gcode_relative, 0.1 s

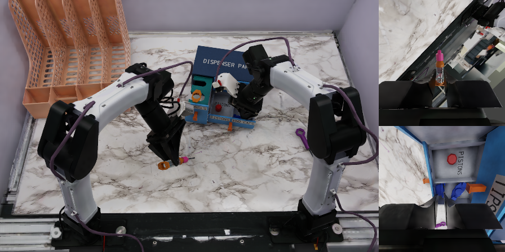R 356 -158 58, 6 38 -92, 97 -25 -4, 18. L 161 64 148, -51 -53 -68, -19 -71 68, 21. Camera -178 32 917, 50 -1 -87, -2 -100 1

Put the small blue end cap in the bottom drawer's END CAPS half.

T1 G91 G1 X-0.5 Y-0.3 Z2.0 A-0.2 B0.0 C0.0 S16.2
T2 G91 G1 X0.0 Y0.0 Z0.0 A0.0 B0.0 C0.0 S0.3
